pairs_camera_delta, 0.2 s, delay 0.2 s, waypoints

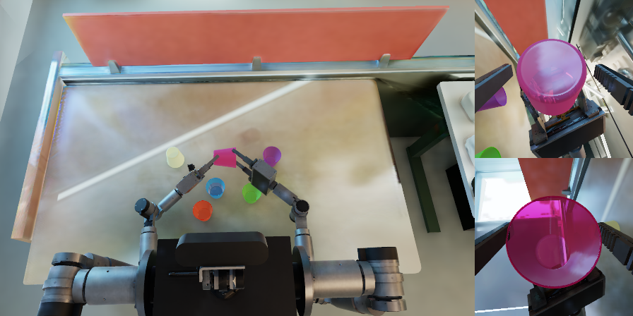R -8 -4 1227, -76 -58 29, 0 45 89, 78. L -79 2 1222, 74 -67 5, 2 -4 -100, 80. Camera 1367, 1 -38 -92

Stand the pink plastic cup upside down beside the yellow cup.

R: position x=-1 y=+3 z=+2 rotation rx=-0.1 ry=+0.2 rz=-0.2 grip=-11 | L: position x=+6 y=+0 z=+1 rotation rx=-0.4 ry=+0.0 rz=+0.0 grip=-27
